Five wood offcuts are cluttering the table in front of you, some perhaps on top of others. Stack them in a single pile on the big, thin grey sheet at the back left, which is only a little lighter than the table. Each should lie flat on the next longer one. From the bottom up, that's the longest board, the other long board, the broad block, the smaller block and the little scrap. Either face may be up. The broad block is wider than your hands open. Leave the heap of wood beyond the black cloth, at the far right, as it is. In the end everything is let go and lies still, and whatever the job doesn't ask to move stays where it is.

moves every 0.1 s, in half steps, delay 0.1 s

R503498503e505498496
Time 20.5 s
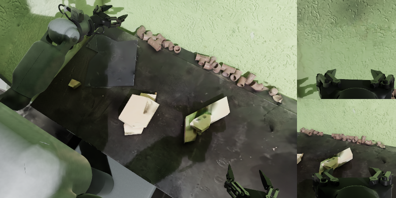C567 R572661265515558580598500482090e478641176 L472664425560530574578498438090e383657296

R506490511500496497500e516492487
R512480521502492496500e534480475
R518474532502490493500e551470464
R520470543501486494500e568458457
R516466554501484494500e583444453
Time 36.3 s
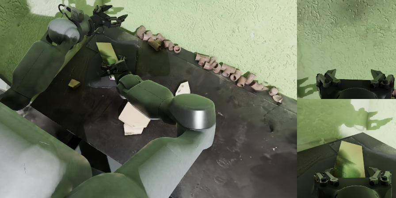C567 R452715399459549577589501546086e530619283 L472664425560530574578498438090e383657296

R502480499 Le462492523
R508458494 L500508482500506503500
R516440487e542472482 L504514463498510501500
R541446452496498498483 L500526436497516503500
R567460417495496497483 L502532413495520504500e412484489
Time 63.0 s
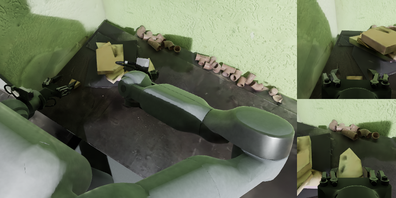C567 R493695373507574567599500489061e552600270 L414702363537549579591500458072e334626244

R370462562501474502490e450484587
R370460562503474500490
R372472558503476500490
R372480558503478500490
R411512539500484500490
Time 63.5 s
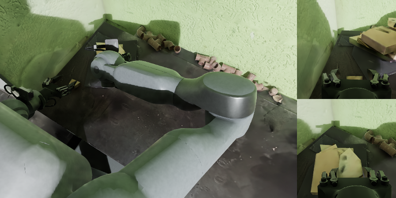C567 R462689386492574567599501511061e541599286 L414702363537549579591500458072e334626244

R446540523501490502490
R484546508
R495538497
R497514500
R498504501e498514494
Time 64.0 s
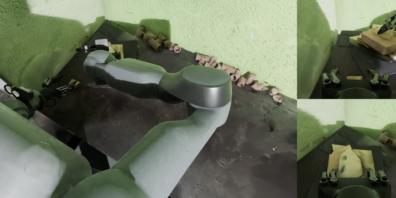C567 R456696389489573567599501515061e534602292 L414702363537549579591500458072e334626244

Re499512496
hold
R504500502
R504498502
R504498502
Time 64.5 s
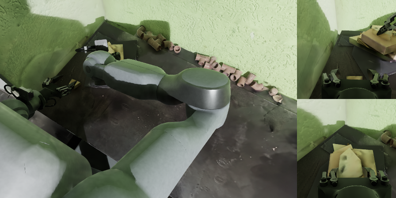C567 R455696389489573567599501515061e533604291 L414702363537549579591500458072e334626244

hold
hold
hold
R500500500500500500520
R500500500500500500520
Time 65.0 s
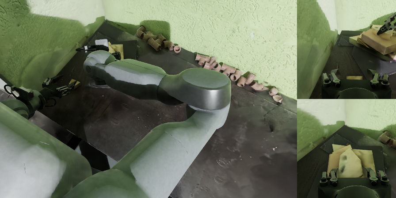C567 R455696390489573567599501515061e534604291 L414702363537549579591500458072e334626244

R500488500499500498517 L500506500
R500476500499500498505 L500512500
R505448491e521490485 L500524497e494506515
R514430479e535480477 L503532497e497508518
R544440446 L502540496
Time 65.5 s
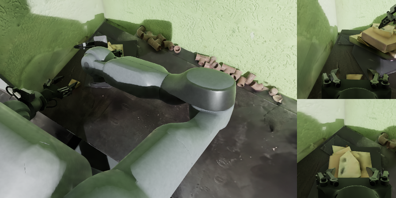C567 R457688387490574566599500515079e539601287 L414706363537549579591500458072e334627245

R570458415 L500542497
R587480401 L499538498
R585492402 L499530498
R563496425 L500522500
R545498445 L502518499
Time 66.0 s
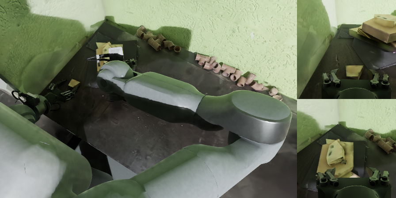C567 R474681366490574567599500515079e553595271 L414715363537549579591500458072e335630248

R521498472 L502510499e494502512
R508500491 L502504499e490498510
hold
R496500498
R496500498
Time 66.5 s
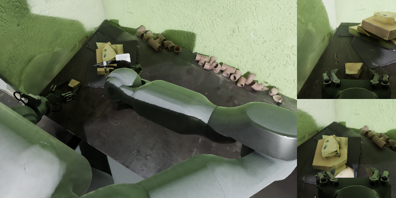C567 R477681363490574567599500515079e557594266 L414716362537549579591500458072e335630249

R496500498
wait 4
L501500502500500500460
L501500504500500500460
L501500504500500500460
L500500500500500500460
L500500500500500500460
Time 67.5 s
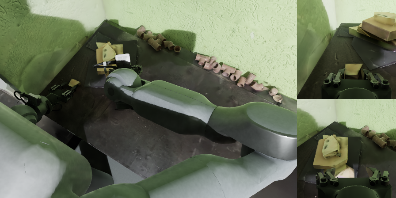C567 R477681363490574567599501515079e557593266 L414715363537549579591500458042e335631249

L500500500500500500460
L499482498500500500460
L499462498
L513426510500502500490
L529400520500504500490
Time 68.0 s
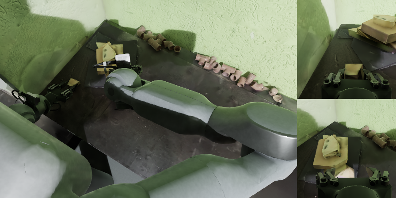C567 R477681363490574567599501515079e557593266 L415711362537550578591500458042e334630250

L561392540503510497490
L584402553503514497490
L599410561505516496490
L606416561505516496490
L605422559503516497490
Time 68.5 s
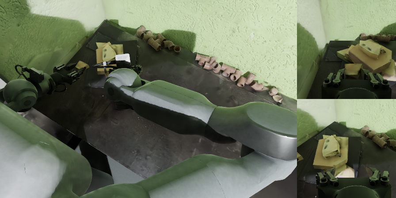C567 R477681363490574567599501515079e557593266 L434688375545551573585500447042e336636262

L606420561503516497490
L603450560503516497490
L601482557503516497490e542534612
L555536533500510500490e515512575
L516562513
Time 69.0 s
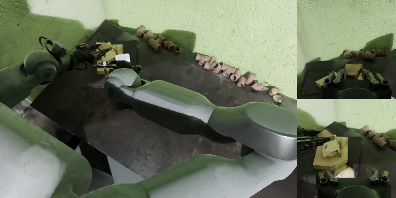C567 R477681363490574567599501515079e557593266 L457679387555548568578499437041e346647283

L500562497
L499540498
L500516497e493496511
L500506497e493496511
hold
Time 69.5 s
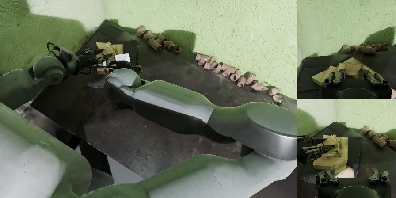C567 R477681363490574567599501515079e557593266 L458689388555549567577499437041e345647286

hold
hold
L503498500500500500520
L501498502500500500520
L500488500500500500517
L500476500500500500506
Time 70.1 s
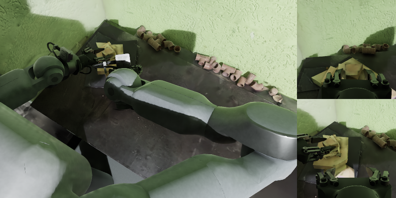C567 R477681363490574567599501515079e557593266 L458688388555550567577500437059e343645286

L487458484e468480508
L472446469e449468500
L455456438
L441466421
L450478435
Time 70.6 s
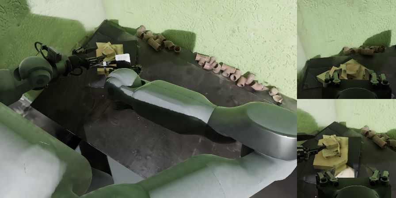C567 R477681363490574567599501515079e557593266 L449679377555549567577500437060e334639284

L466482455e452454482
L482488481e472472500
L494496492
hold
hold
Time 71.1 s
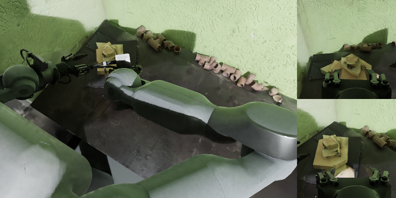C567 R477681363490574567599501515079e557593266 L445677371555549567577500437060e326632279

hold
hold
hold
hold
hold
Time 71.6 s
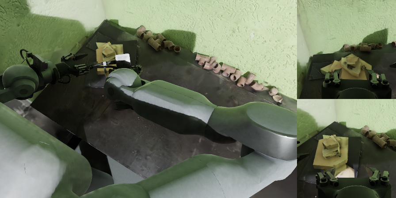C567 R477681363490574567599501515079e557593266 L444677371555549567577500437060e326632279

hold
hold
hold
hold
hold
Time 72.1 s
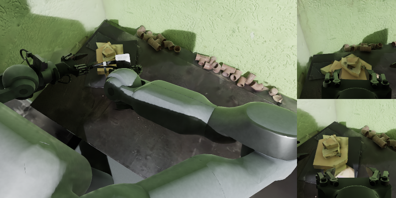C567 R477681363490574567599501515079e557593266 L444677371555549567577500437060e326632279

done
